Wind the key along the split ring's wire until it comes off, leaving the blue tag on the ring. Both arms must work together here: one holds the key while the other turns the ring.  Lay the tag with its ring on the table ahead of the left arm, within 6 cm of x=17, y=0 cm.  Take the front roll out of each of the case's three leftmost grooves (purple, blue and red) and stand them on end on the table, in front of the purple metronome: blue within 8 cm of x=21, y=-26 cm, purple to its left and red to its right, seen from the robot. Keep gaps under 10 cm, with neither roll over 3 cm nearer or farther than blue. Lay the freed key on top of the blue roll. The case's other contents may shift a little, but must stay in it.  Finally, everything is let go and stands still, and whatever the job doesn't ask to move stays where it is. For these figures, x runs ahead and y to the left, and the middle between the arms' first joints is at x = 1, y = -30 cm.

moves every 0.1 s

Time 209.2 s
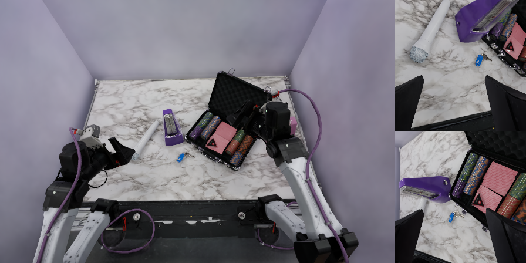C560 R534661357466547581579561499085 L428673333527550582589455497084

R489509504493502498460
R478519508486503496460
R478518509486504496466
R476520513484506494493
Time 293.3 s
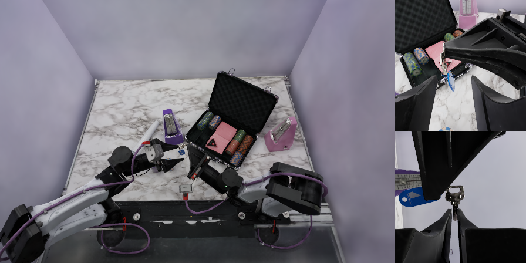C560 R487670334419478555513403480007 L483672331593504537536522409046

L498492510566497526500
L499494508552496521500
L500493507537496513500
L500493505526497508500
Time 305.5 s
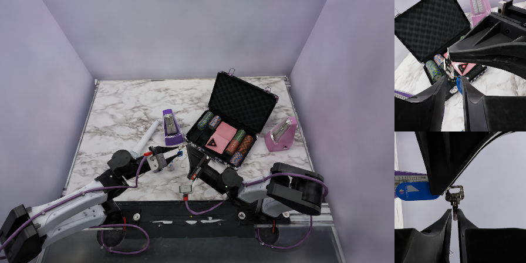C560 R487670334418478553513403480007 L482670332591502541538534414019

L500500500469501488490
L500501501469500488490
L500501501470500488490
L499501502469500488490
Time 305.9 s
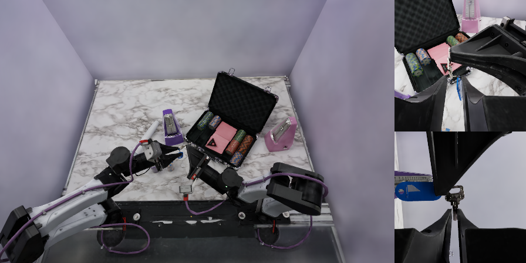C560 R486670334418479553512403480007 L482670332592502540540506408019

L499501502469500488490
R501498501 L499500502469500488490
R501497501 L499500502469499487490
R501497501 L499501503469499487490
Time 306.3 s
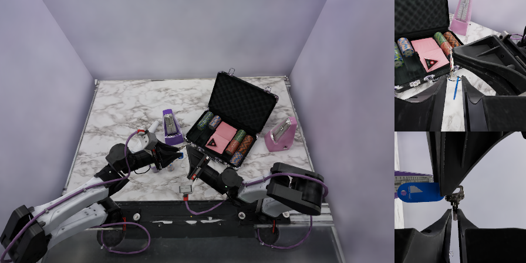C560 R486670334418479553512403480007 L482671332592502539539477411019

R502497501 L498501503469499488490
R501497501 L498501502470500488490
R501497501 L498501502470500488490
R502497501 L498501502470500488490
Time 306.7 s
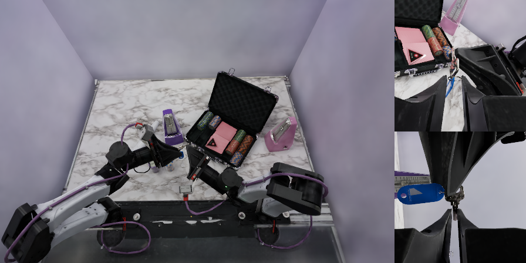C560 R486670334418479553512403480007 L482671332592502539534449421019

R502497501 L498501502470499488490
R502498501 L497501502470499488490
R502498501 L497501502470499487490
L497502501474500489490
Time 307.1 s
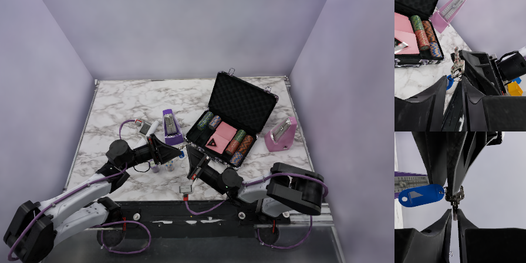C560 R487669333418478553513403480007 L482670333592501540527426439019

L497504500477500490490
R500502501 L496505501483500493490
R500503501 L496506501487499495490
R500503501 L496507501492500497490
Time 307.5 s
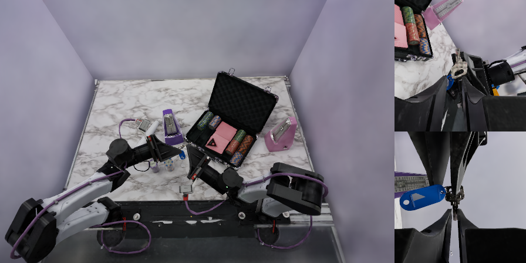C560 R487669333419477553514403479007 L482670333592500540521415452019

R500503501 L496508499495500498490
R500504501 L496508499497500499490
R499504501 L496508499
R500504501 L497508500
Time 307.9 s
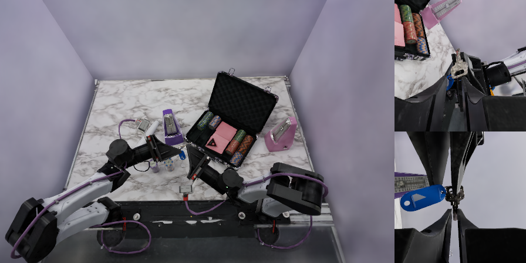C560 R487669333419477553514403479007 L482670333592500540520413454019

R500504502 L497508500
R500503502 L498507500
R501502502 L498506500
R501502502 L498506500
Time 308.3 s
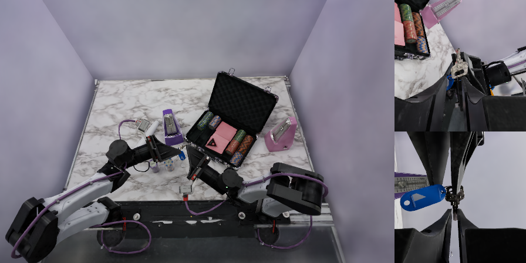C560 R486669333418477553514403480007 L481670333592499540519413454019

R501502502 L498506500505500504490
R501502502 L498506500511500507490
R501502502 L499505500517500509490
R501501502 L499505499520500511490
R501501502 L500504499522500511490
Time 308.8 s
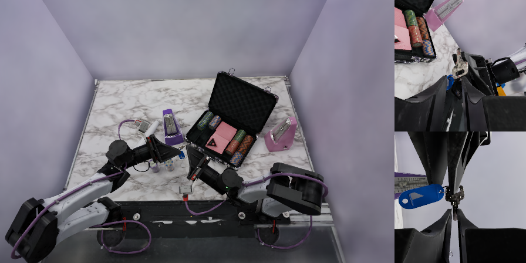C560 R486669333418478553513403480007 L481671333592499540524421444019

R501501502 L500503498522499512490
R502501503 L501503498520500511490
R502500503 L501502499517500510490
R502500503 L500502500512500508490
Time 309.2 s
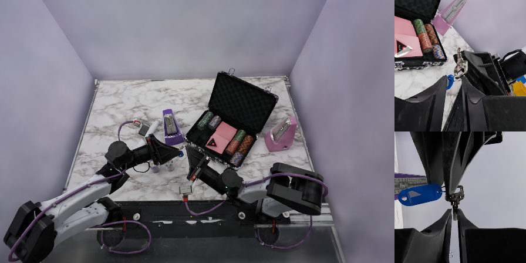C560 R486669333418478553513403480007 L481671333591500540530433432019

R502500503 L501502499508500506490
R502500503 L501501499504500504490
R502499503 L501500499503500503490
R502500503 L501500499502500503490
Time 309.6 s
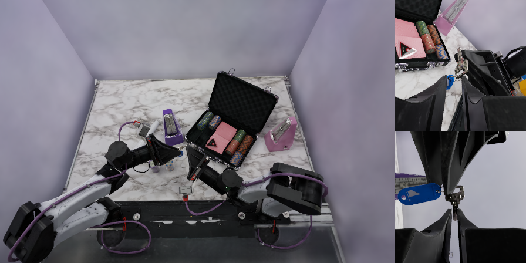C560 R486670333418478553513403480007 L481671333591500541531436429019

R502500503 L501500499502500503490
R502499503
R502499503
R503498503 L501499499
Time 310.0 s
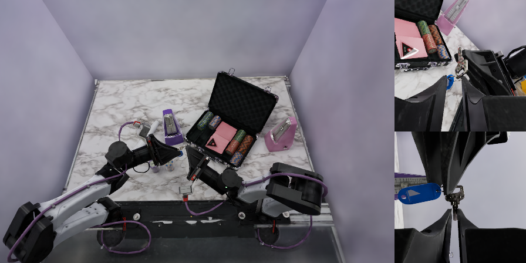C560 R486670333418479553513403480007 L481671333591500541532437429019

R503498503 L502499499
R503498503 L502498499502501502536
R503498503 L503497499504501503536
R501498501 L503497499523501511531
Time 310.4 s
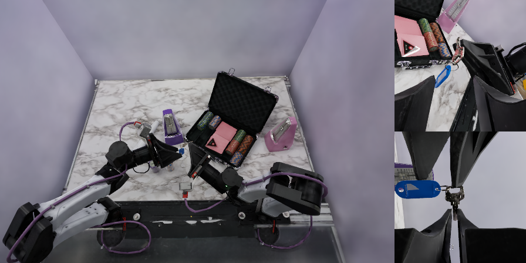C560 R489670336422479559512403480007 L481673333591503540534439428053

R493498492501495501494 L503494500543501518500
R491498490502493500494 L502492502560500524500
R491499490501493500494 L500491506569499527500
R491500491501493499494 L498493509572497528500
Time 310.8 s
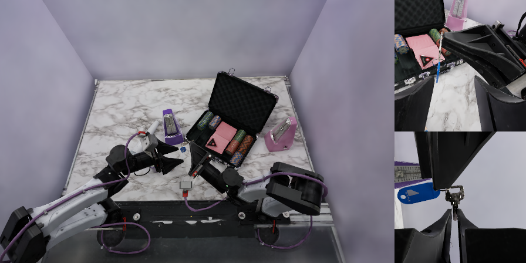C560 R489669336422477558513403480007 L482672330593503537537488408054

R492501492501494499494 L497495512573496529500
R494502494500496499494 L497496512574495530500
R497502497 L496499512574495530500
R499502499 L496502511561495526500
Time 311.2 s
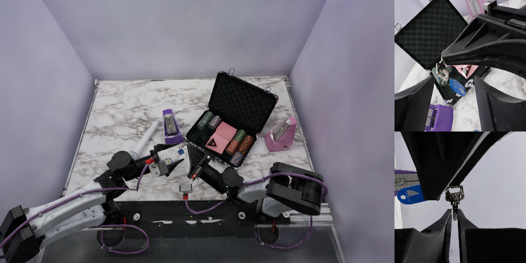C560 R487669334419477554514403479007 L484669329593503537529557423054

R500502501 L496504510549495521500
R501502502 L497500509535495514500
R501502502 L498499507525496509500
R501502502 L498501505515497505500
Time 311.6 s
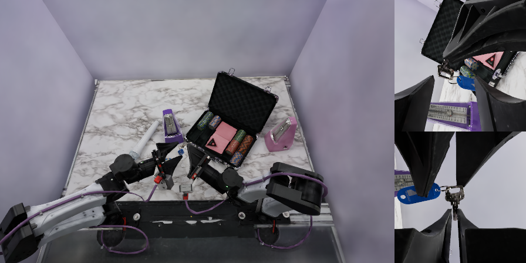C560 R487669334419477554514403479007 L483669330592505540518584448054

R501502502 L498502505509497502500
R501502501 L499503504504498500500
R501502501 L499503503502498499500
L499503503
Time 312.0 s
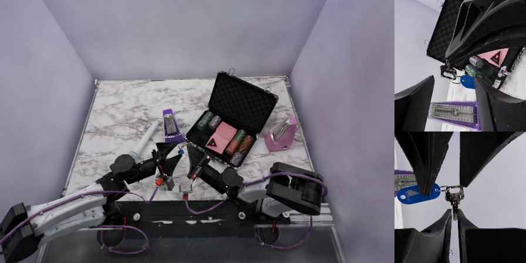C560 R487669334419478554513403480007 L483669331591505541517587453054

L499503502
L499502502
hold
L500498501
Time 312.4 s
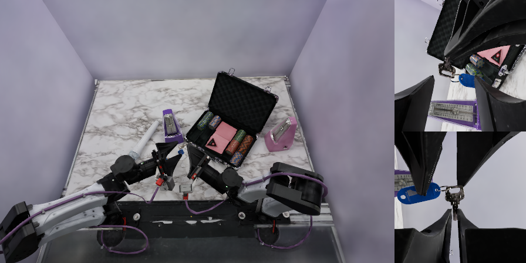C560 R487669334419478554513403480007 L483670331591504542518587454054

hold
hold
hold
hold
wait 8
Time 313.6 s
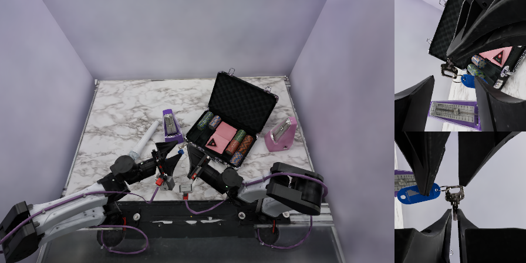C560 R487669334419478554513403480007 L483669332591503542519587454054

L500501500499500501460
L500501500499500501460
L500501500499500501464
L500501499500500500490
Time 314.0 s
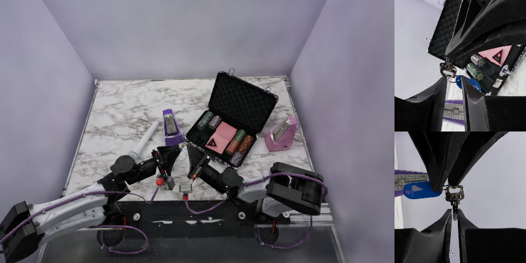C560 R487669334419478554513403480007 L483670332590503542518587454019

L500499500500500500490
L500500500500500500490
L500500500492500497490
L500500500485500493490
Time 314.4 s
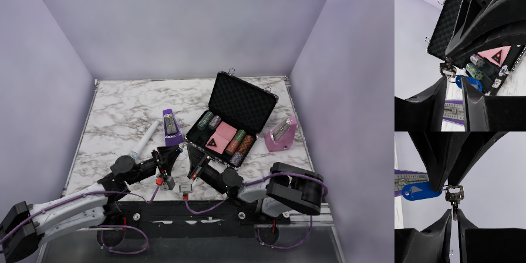C560 R487670334419478554513403480007 L483670332590504542519585452019

L500500500478500490490
L500499499474501488490
R500497501 L500497500472501487490
R500496501 L500495500471501487490
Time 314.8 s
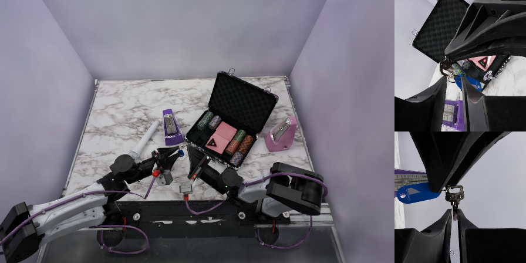C560 R487671334418480554512403481007 L483671331591503542528570434019

R500495501 L500494501471501487490
R500495500 L499494501471501487490
R500495500 L499494501471500487490
R501495500 L499494502471500487490
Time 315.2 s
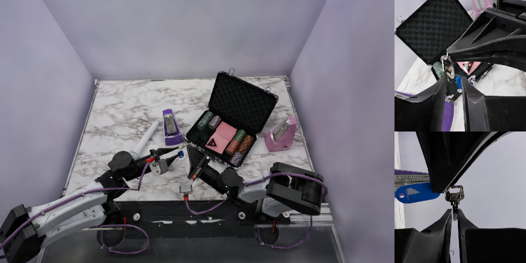C560 R487671334418480554512403481007 L482671332591503541535546419019

R501495501 L499494502471500487490
R501495501 L499494502471501487490
R501495502 L499495502470501487490
R502495502 L499495502470501488490
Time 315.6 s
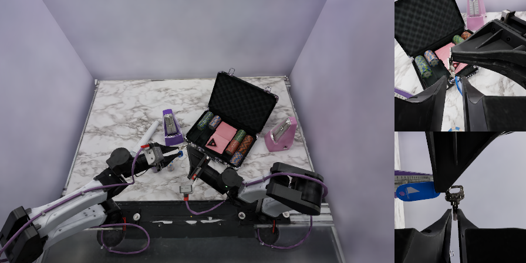C560 R487671334418480553512403481007 L482671332591503541540518410019

R502496502 L499495502471501488490
R501496501 L500495502471501488490
R501496501 L500496501471501487490
R501497501 L500496500471501487490
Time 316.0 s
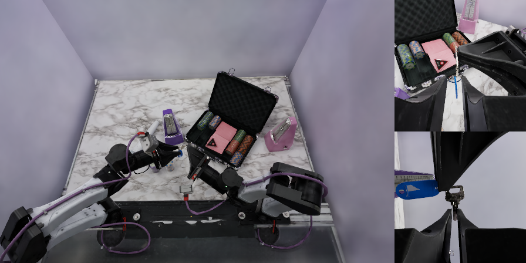C560 R487670334418479554512403481007 L481671334591503542542488410019

R501497502 L500496499471502487490
R501497501 L500496498472503487490
R501497501 L500496498472503487490
R500497500 L500496498472503487490
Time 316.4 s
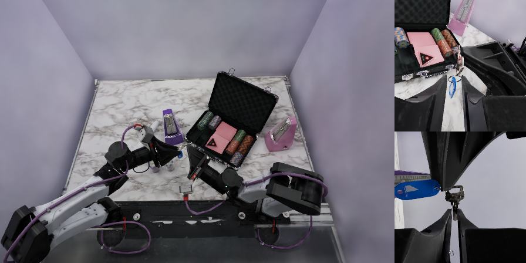C560 R487670334418479554512403481007 L480671334591502542539460417019

R500498500 L499496499472503487490
L499496498472503487490
R497505498500498498494 L500495498473503486490
R494511497499497495494 L500492498474502485490
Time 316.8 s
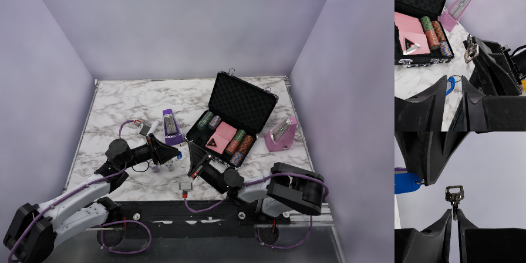C560 R489667335422474557517404479007 L480673334591505541533433434019

R493511497499496495494 L499492499478502486490
R493512496499496495494 L498493499482501488490
R494512497499497495494 L498493499487501490490
R495511497499497495494 L499494499491501492490
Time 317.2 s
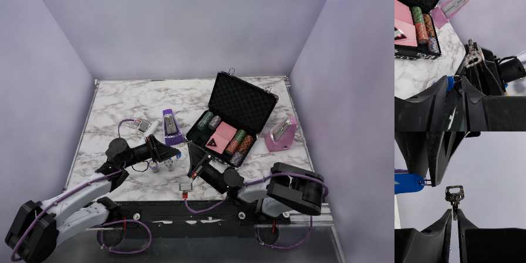C560 R488667335421474556516404479007 L480672334591504541526418450019

R496511499499498495494 L499494499496501495490
R498508500499499496494 L499495500500501497490
R499506500 L498495500502501498490
R501503499 L498496501503501498490
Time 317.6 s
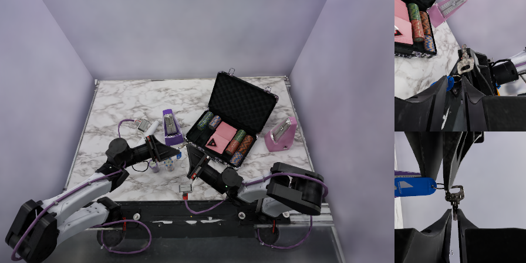C560 R487669334419478554514403480007 L480672334591503540524415453019

R501501500 L498496501504501498490
R502501500 L499496501504501498490
R502501501 L500497500503501499490
R502500500 L500498500
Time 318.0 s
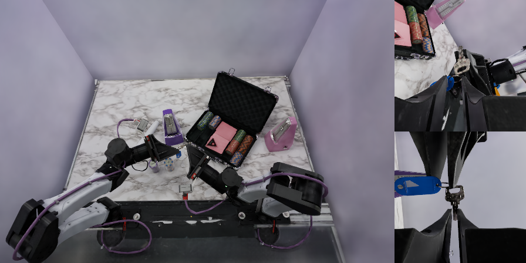C560 R487670334419478554513403480007 L480671334592501540522415451019

hold
hold
hold
R501498500
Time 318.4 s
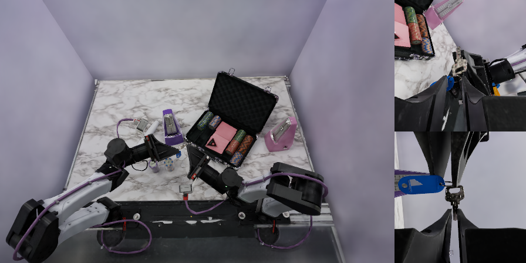C560 R487670334419479554512403480007 L480671334592500539521416451019

R501498500
R501498500
R501498500
R500498500
R500497499
R500497499
R500497500
R501497501
R501498500
R500498500
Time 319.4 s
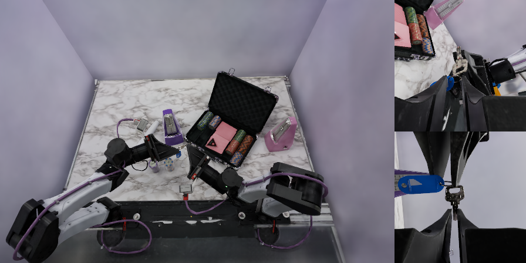C560 R487670334419479554512403480007 L480671334592500539522416450019

hold
hold
hold
hold
R503501501495502502494 L486502494499499501490
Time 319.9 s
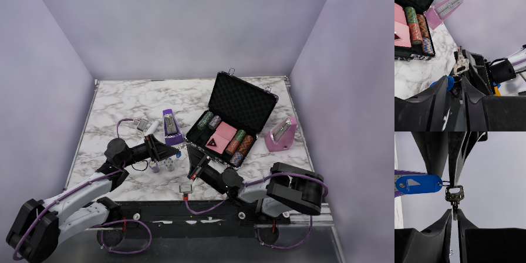C560 R487670334419478554513403480007 L479671334592501540522416450019

R506502502490504503494 L472502489499499502490
R506503503490505503494 L472502487
R502507501484507503494 L471505482500501507490
R496514499478508502494 L473515480498503512490
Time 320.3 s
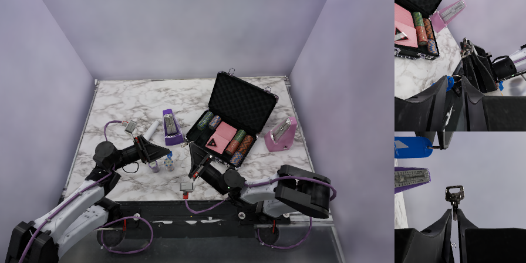C560 R489668334422478559517402486007 L470670332590501544526418449019

R491517498473510503494 L469524481496502518490
R491513500471512505494 L468523482497502520490
R492515502470514504494 L471523482497503522490
R493519501469515503494 L472521482497503523490
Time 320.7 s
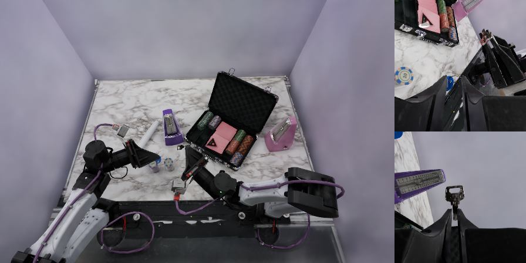C560 R485669332428489568523403508007 L459676330586518547543423452019

R493520500469515503494 L471524481497503526490
R494520499470515503494 L470525480498502527490
R495520498470515503494 L469526479498502529490
R496521497470514502494 L467528480498501529490
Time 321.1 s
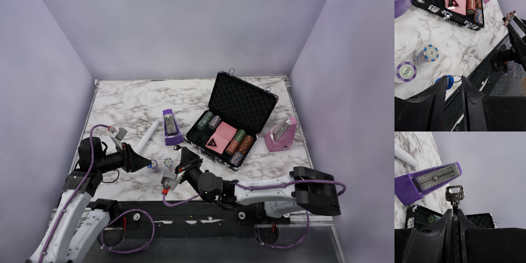C560 R482670332437503577531410530007 L451682327579540548561435454019

R496522496470514502494 L465528483499499530490
R496524495470514501494 L463527485499499531490
R496526494470513501494 L463525485500498531490
R497527492470513500494 L462524487500498531490
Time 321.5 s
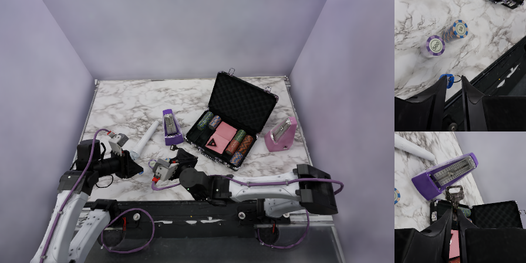C560 R479672331444521580541423549007 L441691323564560548577453456019

R499526492471513500494 L461523488501497531490
R499525492471513500494 L460523489501497531490
R500525493471513501494 L459524490502497531490
R501525493471513501494 L458527491501497531490
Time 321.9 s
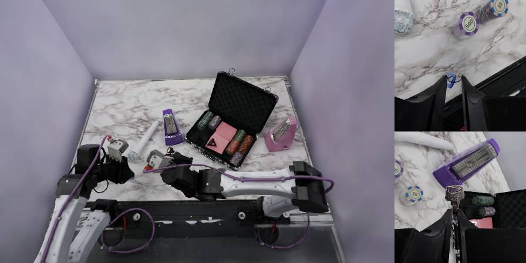C560 R475675329450538578550440562007 L430697321543574552588478459019

R504521494478510499494 L468522493500498523490
R504520494478510499494 L470530494498498520490
R503520493477510500494 L471534495498498517490
R499519493474511502494 L473537499499499512490
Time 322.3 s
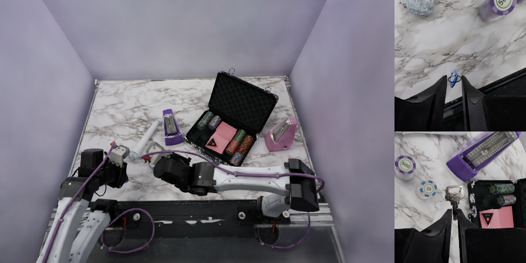C560 R474679328455552573558455568007 L422706318527582550591494460019

R499519494472512502494 L474535505501499508490
R499522492471512502494 L476527512503500504490
R499523491470512502494 L480521516504503502490
R499527490470512502494 L484516517504506500490
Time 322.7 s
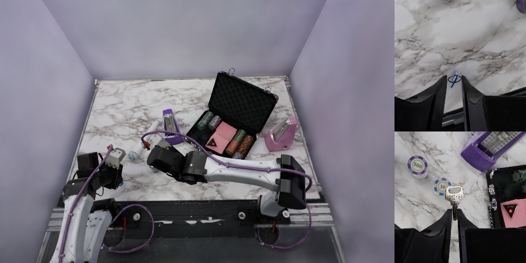C560 R471683329459567562567476570007 L413714321520583552594499466019

R499529490470512502494 L485518512502506499490
R499530491475510501494 L490518504499506500490
R499528492480507500494 L496512503501506499490
R500524492485505500494 L501502508504507499490
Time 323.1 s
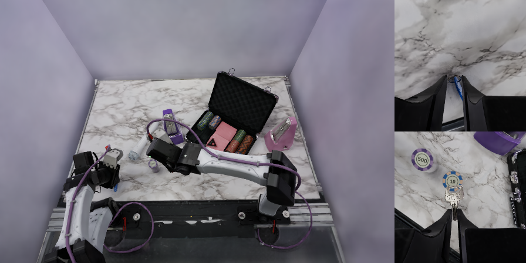C560 R470690328462578550574493567007 L408719321519585548593499464019

R500519494489504500494 L502501507504505498490
R501514495492503499494 L503500505503503497490
R502515497494502498494 L504501504503503497490
R502517498496502497494 L504501503502502497490
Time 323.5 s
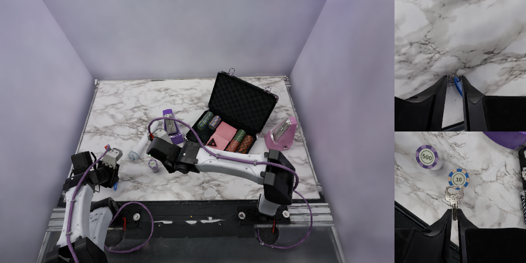C560 R469692327461580545575499566007 L407719323520584550593501462019

R502518499497502497494 L504501503502502497490
R503519500498502496494 L504502502501502497490
R504519500498501496494 L505502502501502497490
R504517500498501496494 L506501502501502497490
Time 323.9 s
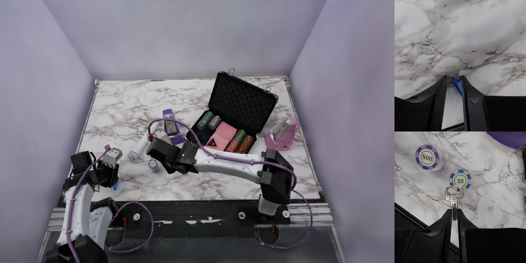C560 R468695327461580545575500566007 L407719323520584550592501462019

R505514500498501496494 L506501501501502497490
R505512500498501496494 L506501501501501497490
R505512500498501496494 L506501501501501497490
R505511499499501496494 L504501501
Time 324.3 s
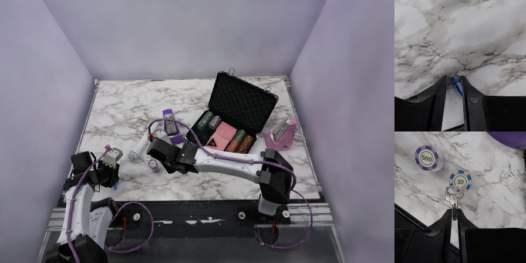C560 R468695327461580545575500566007 L407720323521583551592500461019

R506511499499501496494 L503500501
R506510499499501496494 L502499500
R505507500499501497494
R503503500
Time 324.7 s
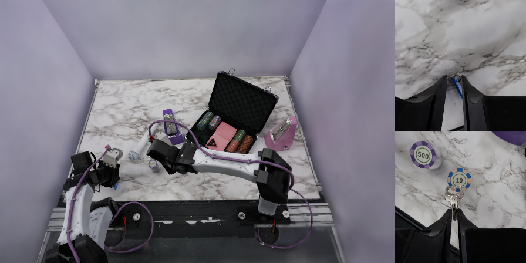C560 R469698327463582544575499566007 L408720324523583551592500460019

R503501500
R503500500
R503500500
R503500500
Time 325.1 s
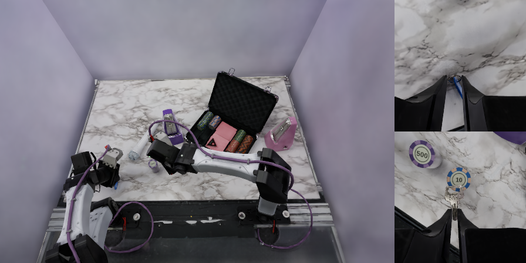C560 R469698327463582544576499565007 L408720324523583551592499461019

R502500500
hold
hold
hold
